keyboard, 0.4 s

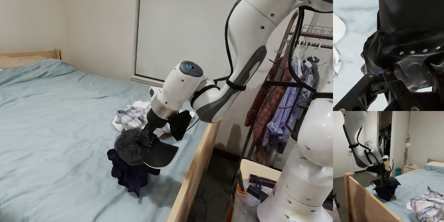R -46 396 602, -37 88 28, -33 16 -93, 46. Camera 695, 5 41 91, 99 -11 0

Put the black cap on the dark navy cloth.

> d1 r19 x1
